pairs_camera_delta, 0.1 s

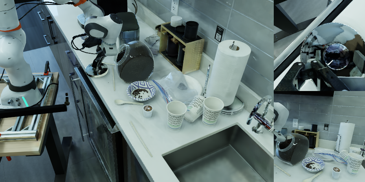R -228 -142 1520, -38 60 70, 34 -62 71, 62. Camera 921, 0 -76 -65

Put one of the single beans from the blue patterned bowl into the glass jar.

position x=-2 y=-2 z=-7 rotation rx=+0.2 ry=-0.5 rz=+0.0 grip=-1
